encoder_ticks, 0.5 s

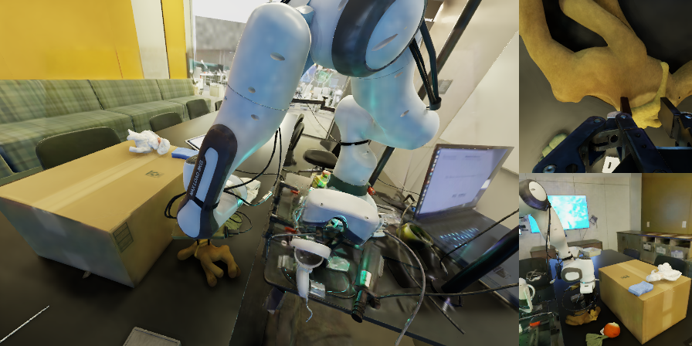R joints 53 49 -16 -125 55 167 55, 425 228 70, 0 -1 -100, 92 38 0, 30. Camera 198 563 625, 17 -84 -52, -95 -28 15
2652,2605,1867,627,2677,3949,2675,30

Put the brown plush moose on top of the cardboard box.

2713,2508,1798,561,2629,3900,2717,0
